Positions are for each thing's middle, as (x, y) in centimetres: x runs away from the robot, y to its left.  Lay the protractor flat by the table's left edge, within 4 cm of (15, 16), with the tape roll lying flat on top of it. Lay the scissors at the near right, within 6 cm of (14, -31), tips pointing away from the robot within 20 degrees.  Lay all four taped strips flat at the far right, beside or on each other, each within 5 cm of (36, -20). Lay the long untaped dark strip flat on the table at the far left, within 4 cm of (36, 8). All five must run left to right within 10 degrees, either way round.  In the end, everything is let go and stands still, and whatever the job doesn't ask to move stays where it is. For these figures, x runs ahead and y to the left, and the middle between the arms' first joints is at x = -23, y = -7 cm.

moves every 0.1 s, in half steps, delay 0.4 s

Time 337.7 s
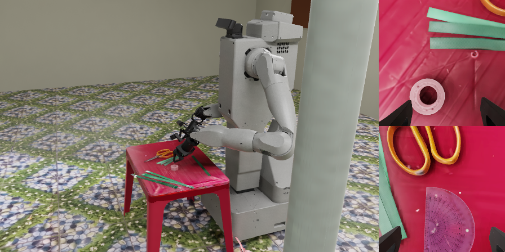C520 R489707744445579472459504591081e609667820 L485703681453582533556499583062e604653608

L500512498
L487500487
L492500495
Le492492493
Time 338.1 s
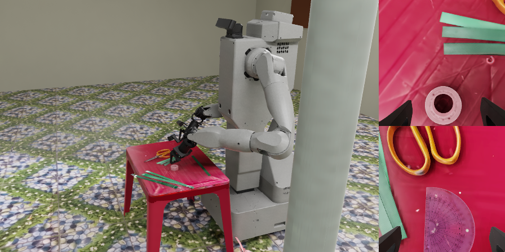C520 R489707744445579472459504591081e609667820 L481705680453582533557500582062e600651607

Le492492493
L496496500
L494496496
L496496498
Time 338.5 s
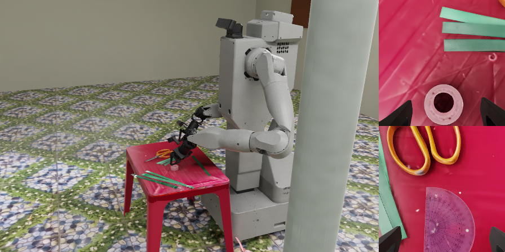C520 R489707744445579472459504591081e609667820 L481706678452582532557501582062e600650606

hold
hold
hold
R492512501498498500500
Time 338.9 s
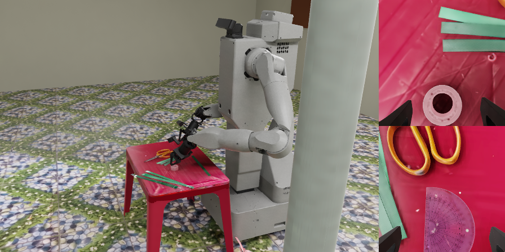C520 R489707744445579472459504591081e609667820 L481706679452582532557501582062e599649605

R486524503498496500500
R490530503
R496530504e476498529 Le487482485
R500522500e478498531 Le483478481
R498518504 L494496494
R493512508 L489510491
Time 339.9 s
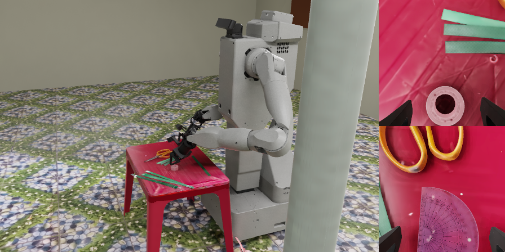C520 R488712744446578470457505590081e604667826 L480705678452581532556501583062e597647603

R496510506502500500495 L492510497
R500510504502500498492 L500510500500500500495
R500510502500500498492e491498509 L504508504500500498495
R502508502500500500492e491498509 L503504508500500498492
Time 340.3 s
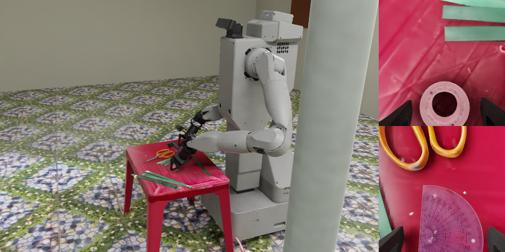C520 R488714744446578470457506590076e601666829 L481713678453582532557501582062e596647603

R502508500500500498492 L503504508500500500492
R504508500500500498492 L503504508500500500492
R504508500500500498492 L506506506502500498492
R504508502502500498492 L504502504502500498492e492492493
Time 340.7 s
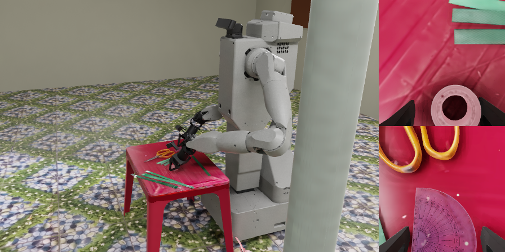C520 R487714745444578471458504591064e600666830 L479713676451582531556502583056e595646602

R502506502502500500495 L500498502500500500492
R502506502502500498495 L496498498500500502492
R502506500500500498506 L500500498500500500495
R502506500 L504502498500500498495
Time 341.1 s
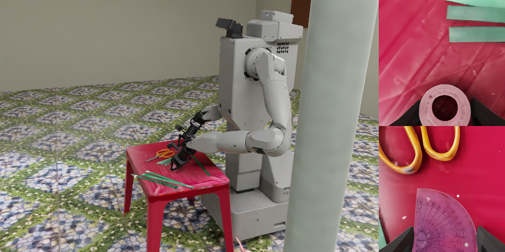C520 R487714745444578470458504591057e599666831 L480714678452582532556501583043e595647602

R502488502 L502492498500500500506
R504470502 L500482498
R502444498e489496515 L500460498
R498426496e483496521 L500440500
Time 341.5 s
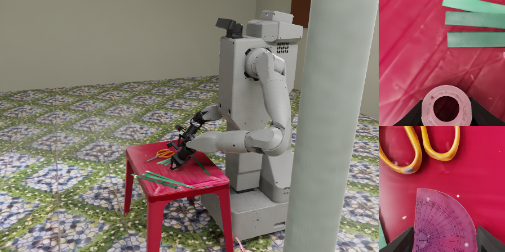C520 R487714745444578470458504591057e599666831 L479714678452581532556501583040e594646602

R494444496 L496456500e491478483
R492472499 L498484498e491484487
R496490500
R498492500
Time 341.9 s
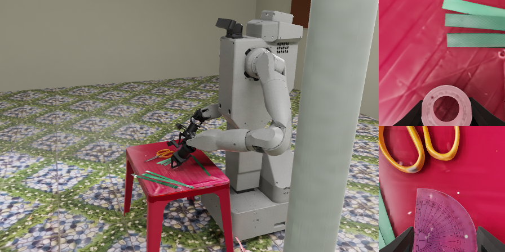C520 R488711745446579471459505591057e599666831 L480711678452582532556501583040e594645601

R498490500
R498490500
R498492500
R498494500
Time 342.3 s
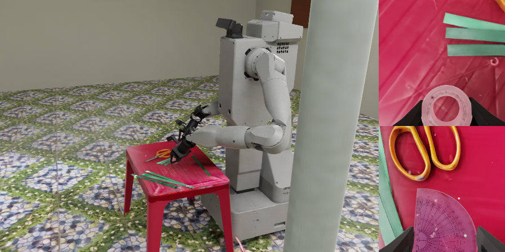C520 R488705744446579470458505590057e598665833 L479704678451581532557501582040e593642599

R498496500
hold
hold
hold
hold
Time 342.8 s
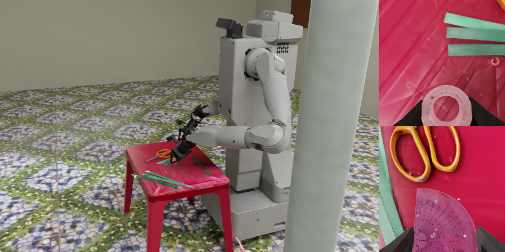C520 R488704744446578470458505590057e597666833 L479704678451581532557501582040e593641598

R506500472500494500500 L493500491500514500500
R514500445500488500500 L483500481500530500500
R515498427500484500500e448518501 L468494462496534502500
R508498432500484502500e438518504 L451480451496532506500
R504496438502484504500 L458484461498534504500
R502496440502486502500 L466490466498534502500
R510498433500484500500e439520488 L468492468498534502500
R511498429500486500500e433518490 L468492470498536504500
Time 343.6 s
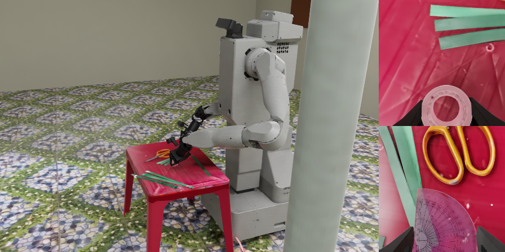C520 R491704735448579466452506588057e594668832 L480707677460582541570499571040e589637596

R504496432500484502500 L466490474500536504500
R498494440502486504500 L464488476500536502500
R506496434500486502500 L466492476498534502500
R513498429500486502500e440516472 L467494478498534504500
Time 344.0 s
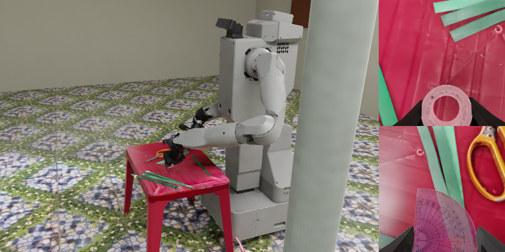C520 R494704722452579461442506582057e584671830 L475706669471582550586499551040e582630593

R513496427500484500500e432516474 L479494491500520502500
R505492428500484502500 L486494499
R494494435500486504500 L496496506
R507496430500486502500e442512460 L501500508
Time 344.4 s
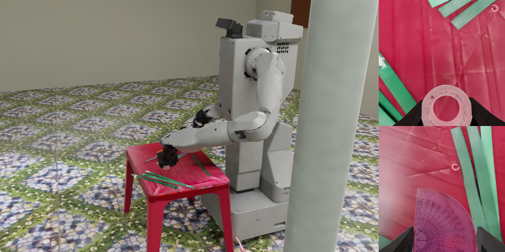C520 R497704707457579456433505574057e572675825 L470705663486582556597500524040e573626593

R517496425498484500500e434510462 L501500508
R507492426498484502500 L500500506
R494492431500488504500 L502502506
R507492426500486502500 L500500502
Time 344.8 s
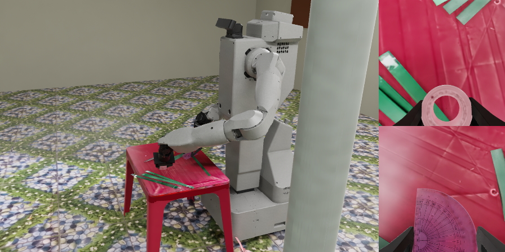C520 R500703694461579452425504566057e561678819 L467704661488582556598501520040e570625593

R517494425500484500500e431500451
R507492428500486502500
R501490428498486502500
R509492424498484502500e438494444
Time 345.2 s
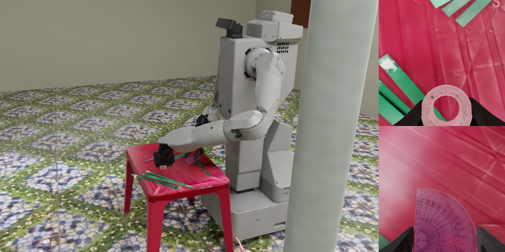C520 R502703682466578448420504559057e551679813 L467704662488582556598501519040e569626594

R515494423498484500500e434490444
R509492424498486502500
R501492426498486502500
R509498430498486502500e438482444
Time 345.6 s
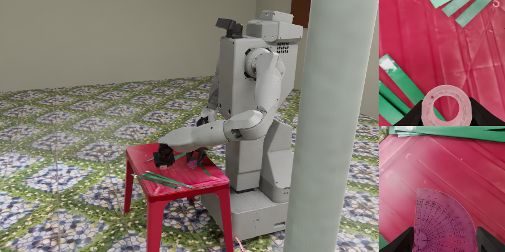C520 R505703669471579445414504551057e540679803 L467704662488582556598501519040e569626594

R509500452500490502500e438478464
R498510468
R485518477498498504500
R497528482e455480487
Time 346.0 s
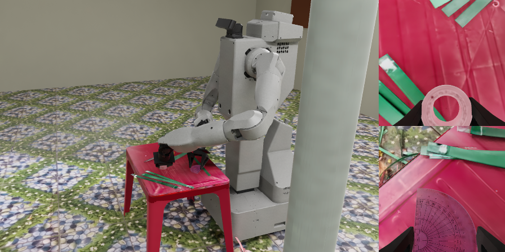C520 R509703655478579442409504541057e529677793 L467704662489582556598501519040e569626594

R511522485e451478489
R495512490
R474504494
R488516499e470484498
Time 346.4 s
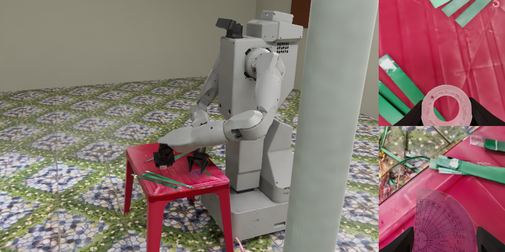C520 R510707648480578441407504536057e520674787 L467704662489582556598501519040e569626594

R500520502502498500500e468482498
R498516500
R482506497
R492506497498500502518
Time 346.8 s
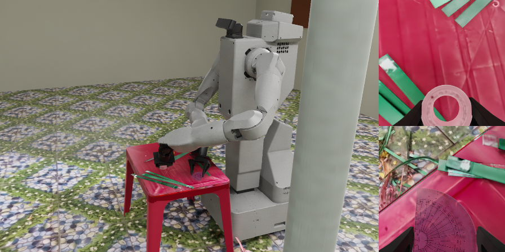C520 R511709645481578440406505535057e514671786 L467704662489582556598501519040e569626594

R498504500500500500518e486492499
R502504500500500500511e488492499
R494500498
R492498499
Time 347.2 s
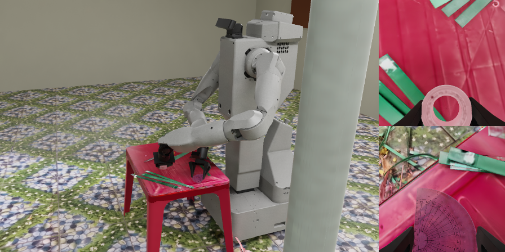C520 R511712645482578441406504534060e510669786 L467704662489582556598501519040e569626594

R494500500
hold
hold
hold
